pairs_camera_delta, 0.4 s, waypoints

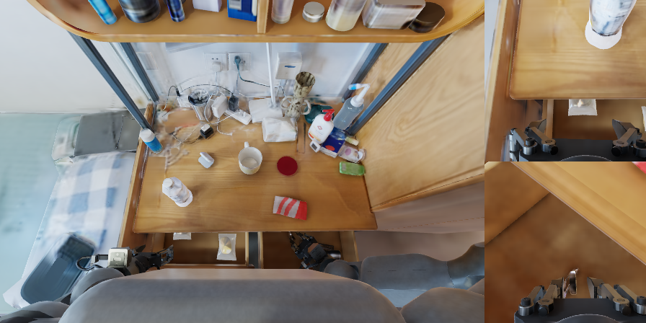R 212 310 918, -23 -6 97, 75 -65 13, 33. L -267 270 710, 0 1 100, 100 0 0, 89. Camera 834, 0 -38 -93

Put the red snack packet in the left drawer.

R: position x=+15 y=+12 z=-77 grip=+1 | L: position x=+0 y=+0 z=+0 grip=+1
